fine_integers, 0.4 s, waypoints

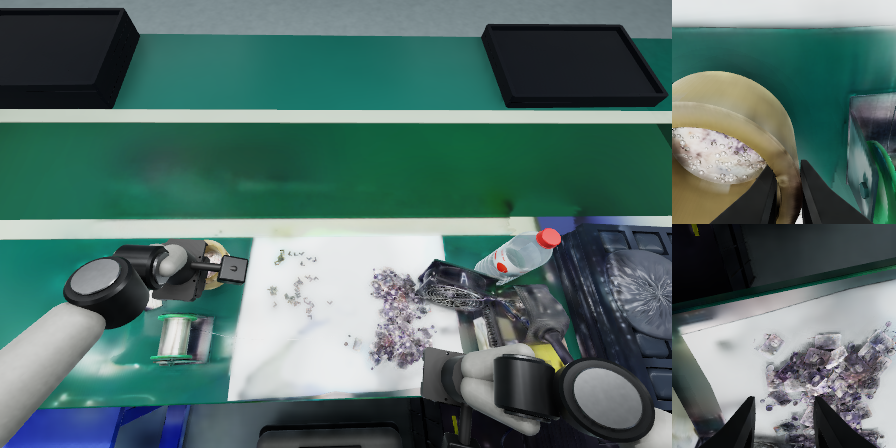R 361 -177 112, -1 -1 -100, 21 98 -1, 30. L 532 247 84, 0 1 -100, -100 6 0, 12. Camera 377 3 666, 43 -3 -90, -2 -100 2
36087,-17692,11239,-3369,-31140,105,2993,53193,24656,8397,-21561,22813,88,1187

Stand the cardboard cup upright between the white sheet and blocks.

36096,-17466,11036,-3393,-31087,-38,3010,53586,24733,5540,-21392,22968,-72,0
